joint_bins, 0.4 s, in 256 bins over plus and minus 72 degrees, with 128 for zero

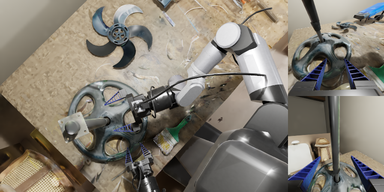R joints -66 -58 96 -115 74 39 49, 410 40 313, 57 82 0, 82 -57 0, 103. L joints 25 40 -32 -120 -16 5 61, 267 108 125, 75 -53 -40, -58 -82 0, 60. Camera 307 -32 1166, 5 -8 -100, -83 -56 0

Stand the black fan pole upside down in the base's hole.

done
